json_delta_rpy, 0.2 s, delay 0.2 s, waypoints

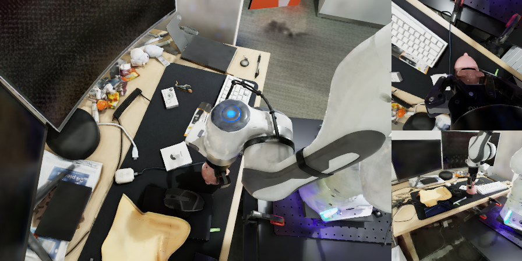R 349 -23 100, 0 -2 -100, -32 95 -2, 71. Camera 396 226 839, 3 -46 -89, -100 -6 0

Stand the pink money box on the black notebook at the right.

{"arm": {"position": {"x": -7.3, "y": 4.4, "z": 26.6}, "rotation": {"roll": 0.6, "pitch": 0.1, "yaw": 1.7}, "grip": 0.35}}
